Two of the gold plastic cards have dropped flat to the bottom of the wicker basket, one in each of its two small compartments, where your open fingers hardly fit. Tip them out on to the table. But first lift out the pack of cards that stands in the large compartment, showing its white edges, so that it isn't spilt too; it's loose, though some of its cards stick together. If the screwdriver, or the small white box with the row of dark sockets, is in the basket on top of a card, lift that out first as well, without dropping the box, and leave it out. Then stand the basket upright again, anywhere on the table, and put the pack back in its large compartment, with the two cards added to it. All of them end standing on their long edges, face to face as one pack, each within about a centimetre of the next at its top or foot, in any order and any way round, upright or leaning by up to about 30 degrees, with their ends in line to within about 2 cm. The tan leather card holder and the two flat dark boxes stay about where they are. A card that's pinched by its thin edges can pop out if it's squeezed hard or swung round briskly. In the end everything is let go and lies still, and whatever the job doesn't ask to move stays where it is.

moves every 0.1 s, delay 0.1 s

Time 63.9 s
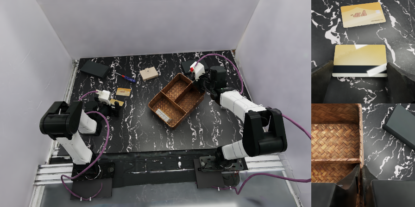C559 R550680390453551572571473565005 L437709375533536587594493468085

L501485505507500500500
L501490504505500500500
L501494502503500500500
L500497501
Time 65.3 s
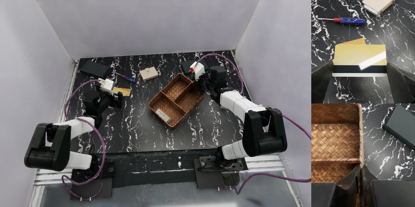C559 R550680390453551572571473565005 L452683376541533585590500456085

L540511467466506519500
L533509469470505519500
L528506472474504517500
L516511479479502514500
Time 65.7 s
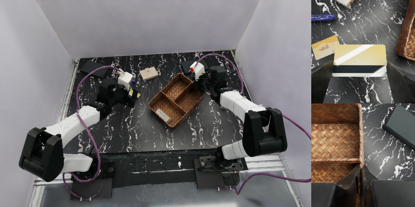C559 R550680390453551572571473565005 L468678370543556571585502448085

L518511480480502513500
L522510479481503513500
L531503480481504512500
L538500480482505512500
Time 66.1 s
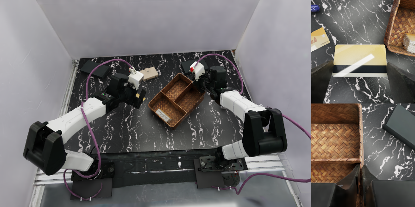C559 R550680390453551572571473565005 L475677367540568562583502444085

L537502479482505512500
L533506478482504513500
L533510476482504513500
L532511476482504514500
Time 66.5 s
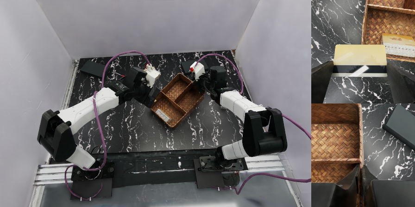C559 R550680390453551572571473565005 L490674363539578549578501437085

L531511477483504513500
L520511481486503511500
L514512482487502511500
L510510483488502510500
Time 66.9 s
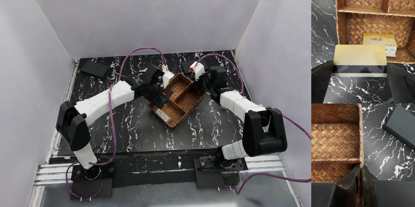C559 R550680390453551572571473565005 L500675359535585539575499434085

L514507486489502509500
L514508486490502509500
L510509486491502508500
L506509486491502508500
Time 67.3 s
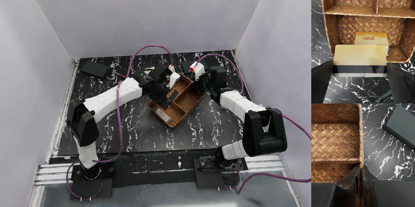C559 R550680390453551572571473565005 L506674358533588533573499432085

L504509487492502507500
L505508488492502507500
L507508488493502506500
L507508488493502506500
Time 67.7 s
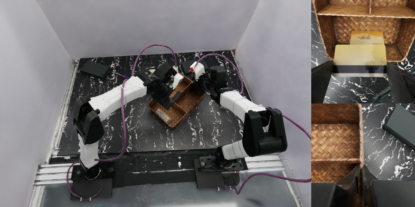C559 R550680390453551572571473565005 L509675357531590530573499431085

L504508489493501506500
L501508490494501505500
L499507491494501505500
L498508491495501505500
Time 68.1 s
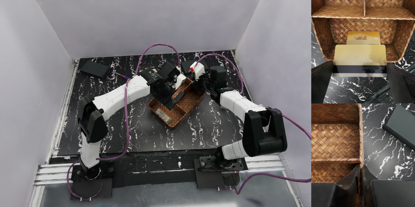C559 R550680390453551572571473565005 L510675356530591529572498431085

L498507492495501504500
L499507493495501504500
L499507493496501503500
L499505494497501503500
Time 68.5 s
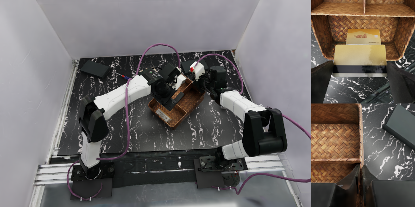C559 R550680390453551572571473565005 L510676356527593527572499431085

L499503496
L500500498
hold
hold
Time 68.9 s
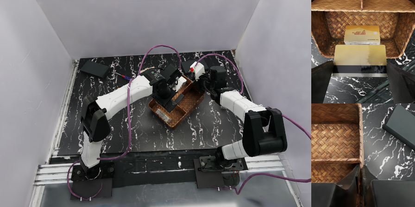C559 R550680390453551572571473565005 L509677354525594525572499430085

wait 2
L503514502498500502500
L505529503495501505500
L504531503495501505500
L505537503494501506500
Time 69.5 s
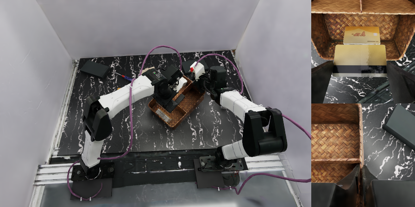C559 R550680390453551572571473565005 L511682355522595521572499430085

L504533503495501506500
L504526504496501504500
L504524505497501504500
L502521504497501504500
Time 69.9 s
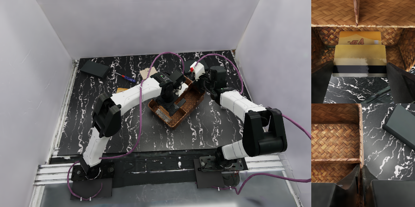C559 R550680390453551572571473565005 L512692356517597516572499430085

L503517505498501503500
L501515504498501503500
L499513503497501503500
L498510502498500503500
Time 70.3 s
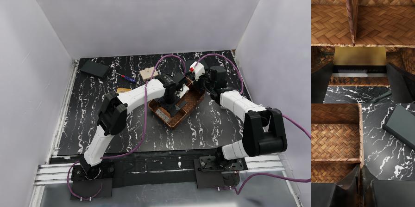C559 R550680390453551572571473565005 L514697357514598514572499430085

L498508502498500502500
L497508502498500502500
L498509502498501503500
L498510503498501503500
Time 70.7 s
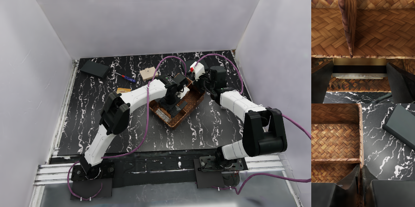C559 R550680390453551572571473565005 L515699357513598513571499430085

L497508502
L495505501
L495502500
L496500501
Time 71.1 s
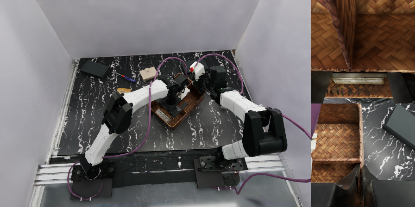C559 R550680390453551572571473565005 L515701358512599512571499430085

L495501501
L495501501
L496501501500500501514
L496501501500500501507
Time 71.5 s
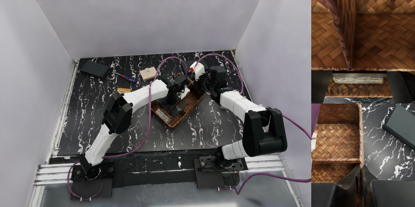C559 R550680390453551572571473565005 L515701358512599512571500430085

L497501501500500501506
L497501500
L498501500
L498501500
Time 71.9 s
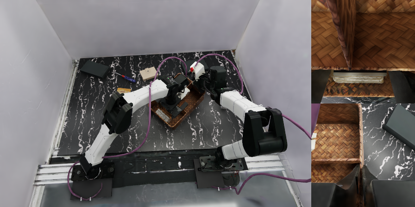C559 R550680390453551572571473565005 L515701357512599511571500430090

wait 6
L500492500500500499500
L501482501501500498500
L498467498504500495500
L496451497508500490500
L489441499514497487500
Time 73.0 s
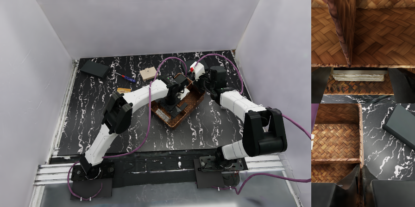C559 R550680390453551572571473565005 L513700356510599510571500430090

L484433503519494484500
L478446515522490482500
L473464527523488483500
L477482531520488486500
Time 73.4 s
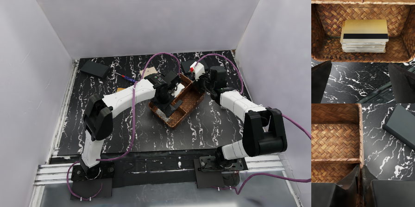C559 R550680390453551572571473565005 L504686353521595524573501432090

L477488536520487486500
L479487537522488485500
L483483532520490485500
L481476535522490484500
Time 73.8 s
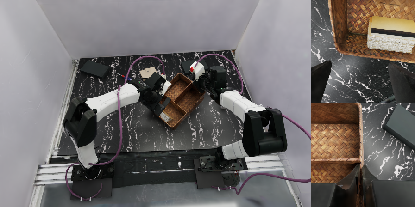C559 R550680390453551572571473565005 L491689358523591536581503441090

L481473539524490483500
L483478534522492486500
L478480534522491486500
L477478536524491486500
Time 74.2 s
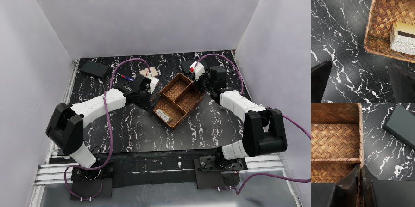C559 R550680390453551572571473565005 L483688364527583550586502449090

L480479532522492487500
L477477535523491486500
L478475537525491485500
L481477533523493486500
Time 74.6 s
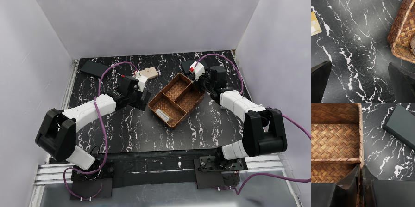C559 R550680390453551572571473565005 L472690369527573562591502458090

L477477534523492486500
L478474536525493485500
L482474532524494487500
L477474532525493487500
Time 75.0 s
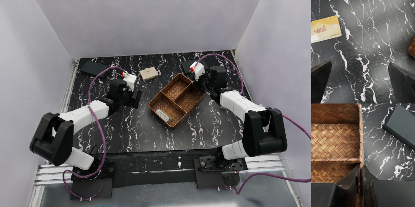C559 R550680390453551572571473565005 L461692374525563573595500468090

L477471534526494486500
L481471531525495487500
L476472533525494487500
L477474534527494487500
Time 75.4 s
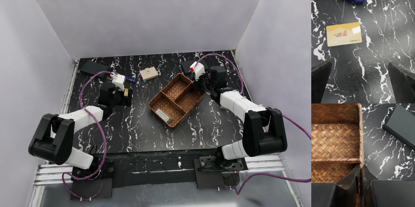C559 R550680390453551572571473565005 L451692380522551583597497477090

L481479529523495488500
L484492529522494488500
L492495529522495488500
L497493527522496489500
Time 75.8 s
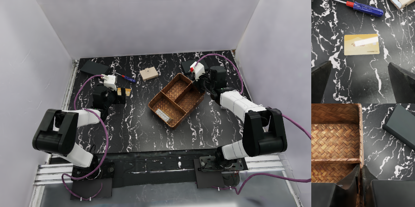C559 R550680390453551572571473565005 L444697386519539590598494482090

L501494522520497490500
L502484521520496490500
L504481521519497491500
L504484517516497492500
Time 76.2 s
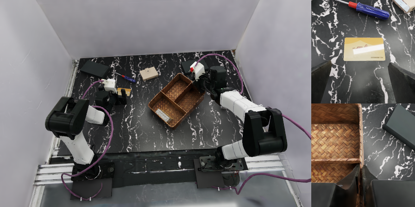C559 R550680390453551572571473565005 L444704389518531593598491484090

L504485515514497493500
L503484514514497493500
L502484514513497493500
L503484513512497494500
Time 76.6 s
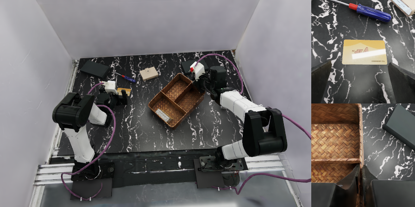C559 R550680390453551572571473565005 L444707391518527595598489485090

L503484513512497494500
L503482514512497494500
L503481513511498494500
L504478512511498495500
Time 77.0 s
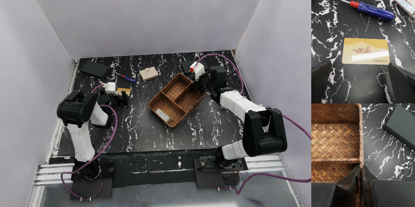C559 R550680390453551572571473565005 L443710391517526595598488486090

L504474513511498495500
L504475512511498495500
L504477512510499495500
L505477511509499495500
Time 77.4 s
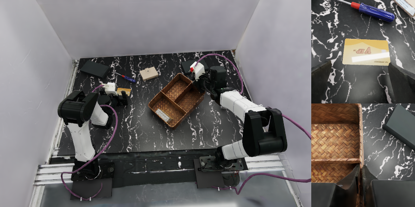C559 R550680390453551572571473565005 L443708392516524596598488487090

L505480510508499496500
L504484507507499497500
L503490504504500498500
L501495501
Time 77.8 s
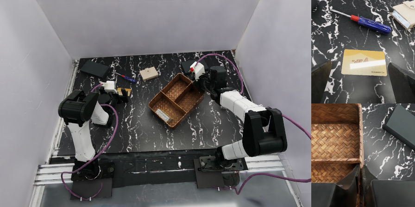C559 R550680390453551572571473565005 L444704394516516597598486486090

L500500500
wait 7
L501513501498499502500
L502524503496498503500
L502528503495498503500
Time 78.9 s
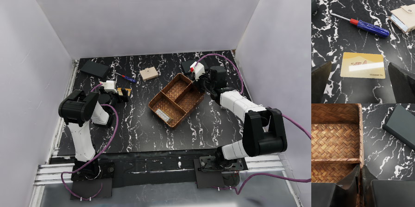C559 R550680390453551572571473565005 L444705395515517597598485487090

L501526502495498503500
L500516501497498502500
L499511502
L503512500
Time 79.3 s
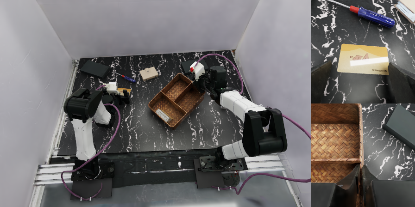C559 R550680390453551572571473565005 L445711396514521597598486489090

L506513498
L510514496497500503500
L512516494497500503500
L513517493496500505500
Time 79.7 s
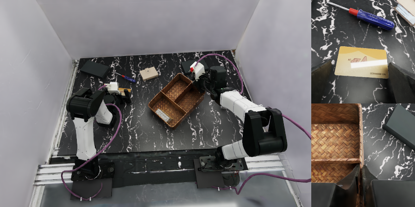C559 R550680390453551572571473565005 L447711396513519597599487489090

L512517493496500507500
L507518494496500509500
L502519494496500511500
L498518495496500510500
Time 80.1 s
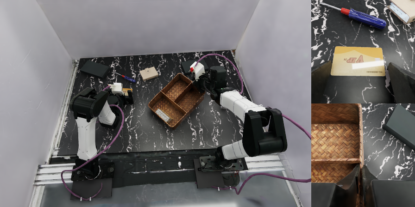C559 R550680390453551572571473565005 L450711396513518598599491489090

L497517495496500508500
L497517495496499506500
L497516495495499505500
L497516495495499504500
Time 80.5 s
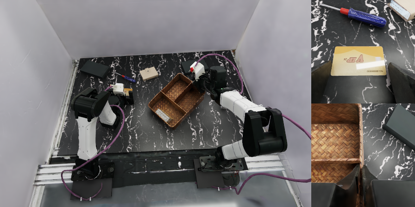C559 R550680390453551572571473565005 L451712396513518598599495488090

L497516495495499503500
L497515495495499503495
L497515495495499503495
L497514495495499502494
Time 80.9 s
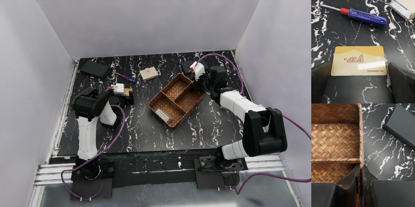C559 R550680390453551572571473565005 L451712396512517598599496488087

L497514495495499502495
L497514495495499502500
L497514495495500502500
L497514495494500502500
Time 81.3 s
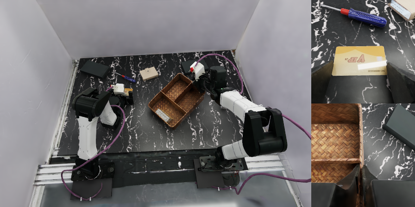C559 R550680390453551572571473565005 L451712396512517598599496489085

L497513496495500502500
L497502496495500502500
L497493496495500502500
L497482496495500502500
L498471496496500501500
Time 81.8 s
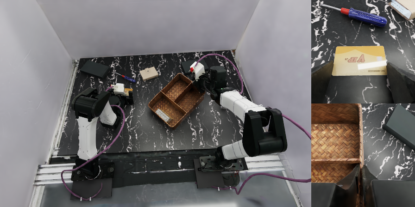C559 R550680390453551572571473565005 L450712396511521597599497489085

L498473496
L499474499
L501474502506501498500
L502474504508501497500
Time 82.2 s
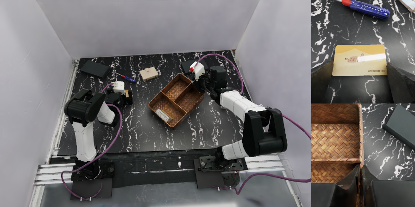C559 R550680390453551572571473565005 L449712394510529595599499490085

L502473504508501497500
L502474504508501497500
L502474504508501497500
L502474505509501497500
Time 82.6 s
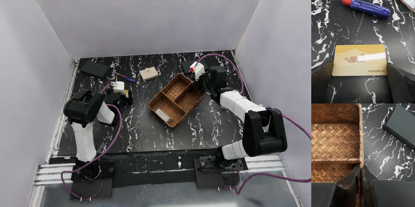C559 R550680390453551572571473565005 L449711393510530595599499490085

L503476507509501497500
L503480507508501497500
L503484506506501498500
L502488505505500498500
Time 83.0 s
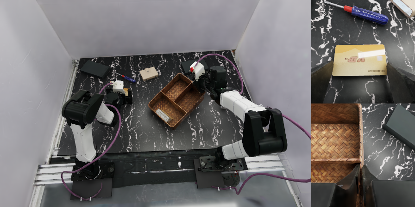C559 R550680390453551572571473565005 L449708394510526596599498490085

L502491503503501499500
L501494503
L501498502
hold
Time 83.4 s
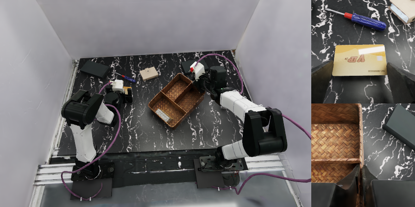C559 R550680390453551572571473565005 L450705394511523597599497489085

hold
hold
L506488497495504503500
L512475493490508505500
L524464484485511508500
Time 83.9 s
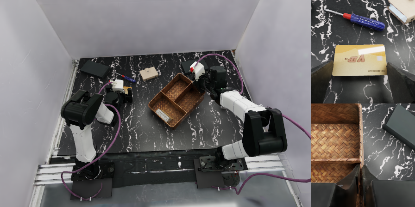C559 R550680390453551572571473565005 L450704394512524596599498488085

L533462477482513510500
L542478467476515512500
L544497459469516515500
L541507455466516517500
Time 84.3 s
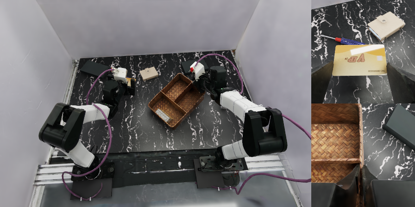C559 R550680390453551572571473565005 L462680391524529592597501474085

L538505453466515518500
L535506453469514517500
L532507454471513517500
L523513459474510515500
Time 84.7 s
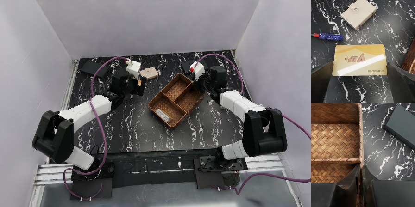C559 R550680390453551572571473565005 L476672382533550580591504459085

L522515459476510515500
L525518460476510514500
L523522465478508513500
L526525464478509513500
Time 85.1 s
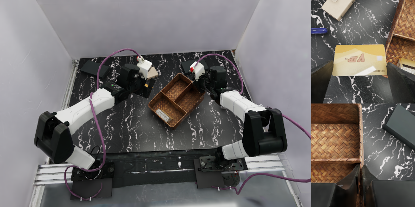C559 R550680390453551572571473565005 L486668374537563568585506448085

L526526463478508513500
L523524466480507512500
L527524465480507511500
L524526465480506511500
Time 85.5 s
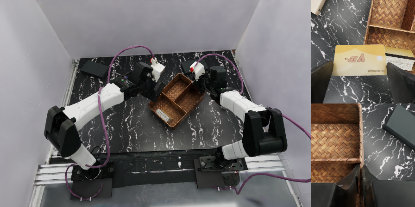C559 R550680390453551572571473565005 L495669367538574556580505440085

L524526466481506511500
L516525471484504510500
L512523473485503510500
L509521477487502509500
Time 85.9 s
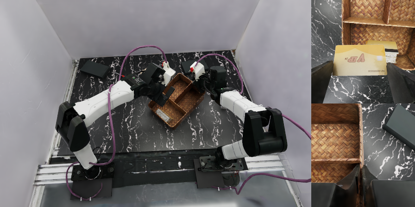C559 R550680390453551572571473565005 L503671361538581545575502434085

L511519479488502508500
L510520479488502508500
L507520480489502508500
L505518483490501508500
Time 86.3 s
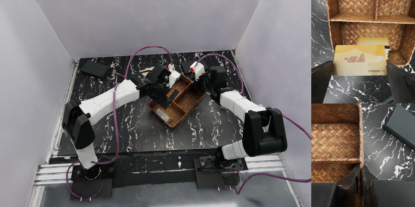C559 R550680390453551572571473565005 L507672358537584539573500431085

L504518484490501508500
L505517484491501507500
L505518484491501507500
L503518484491501507500
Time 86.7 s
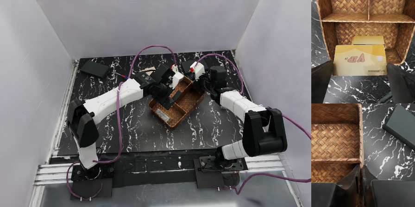C559 R550680390453551572571473565005 L509672357536586536571500430085

L501517487492500507500
L499516489493500506500
L498516490494499506500
L498515490494499506500
